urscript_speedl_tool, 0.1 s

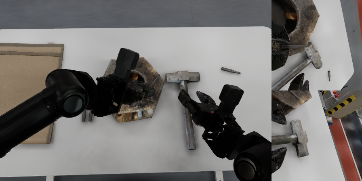R 206 791 360, -19 55 81, 95 32 0, 54. L 60 764 363, 53 72 45, 80 -24 -55, 13. Camera 864, 2 91 42, 100 -2 0

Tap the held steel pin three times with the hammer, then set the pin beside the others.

speedl(in_tool([-0.014, 0.015, 0.021, -0.32, -0.01, -0.44]), a=5) # right
rq_move(105) # right
speedl(in_tool([-0.013, 0.009, 0.015, 0.27, -0.16, 0.49]), a=5) # left
rq_move(255) # left
